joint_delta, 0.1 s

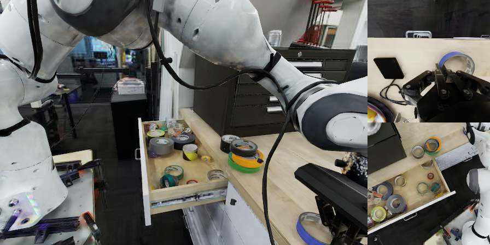R joints -34 50 -8 -75 8 125 -32, 572 -475 24, 0 0 -100, 21 98 0, 6. Camera 181 -546 380, 43 83 -36, 89 -45 2

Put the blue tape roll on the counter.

R499519500515500504501494
